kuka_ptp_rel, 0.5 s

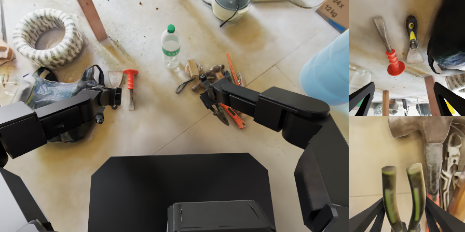R joints -48 21 95 -56 -72 -13 51, 439 -163 73, 3 0 -100, 51 -86 2, 56. L joints 52 -46 -96 87 -93 -34 21, 454 277 171, 46 -6 -89, 16 99 2, 87. Camera 156 42 951, 24 -4 -97, -4 -100 3

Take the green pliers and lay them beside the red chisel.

R: PTP_REL {A1 1.56, A2 -5.73, A3 -4.38, A4 1.47, A5 -2.82, A6 -13.26, A7 0.41}
R: GRIP(15.3)
L: PTP_REL {A1 -2.77, A2 7.12, A3 -0.10, A4 2.92, A5 -0.16, A6 -10.53, A7 -1.81}
L: GRIP(88.0)
